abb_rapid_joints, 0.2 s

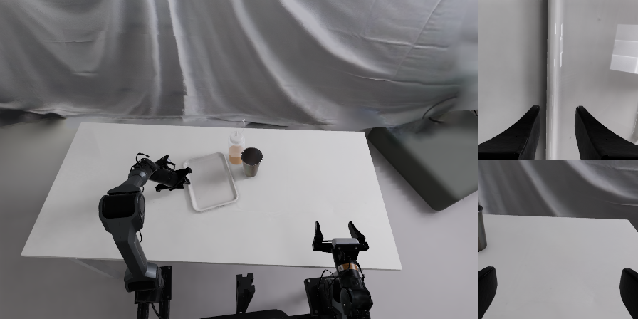R joints -8 0 -2 3 19 -4, 179 -284 198, 98 5 -21, 5 -100 1, 99. L joints 7 111 -62 -44 45 19, 379 251 50, 24 -44 -87, 30 -82 49, 28. Camera -126 15 1033, 54 2 -84, 5 -100 1
T_ROB_R: MoveAbsJ [-7.8,-0.2,-1.7,2.9,19.1,-3.8], vmax, fine, tool0;
T_ROB_R: g_MoveTo 99.4;
T_ROB_L: MoveAbsJ [7.2,110.9,-61.5,-43.8,45.4,18.6], vmax, fine, tool0;
T_ROB_L: g_MoveTo 28.3;

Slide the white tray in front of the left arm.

T_ROB_L: MoveAbsJ [7.5,111.8,-61.1,-44.7,44.5,20.2], vmax, fine, tool0;
T_ROB_L: g_MoveTo 27.5;
